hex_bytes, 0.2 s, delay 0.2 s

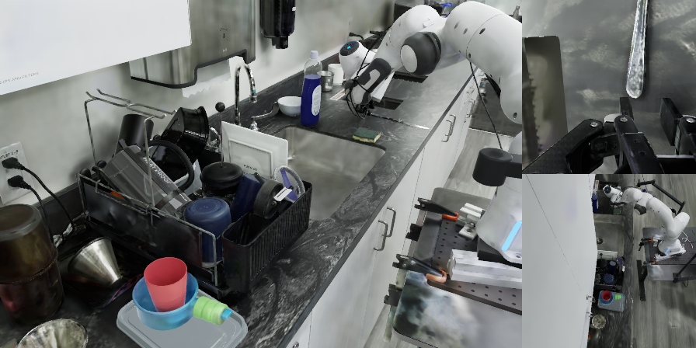R 435 596 1595, 41 79 45, -47 60 -64, 25. Camera 776, 0 49 87, 100 -1 0

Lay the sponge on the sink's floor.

8D29F46E661384E780458
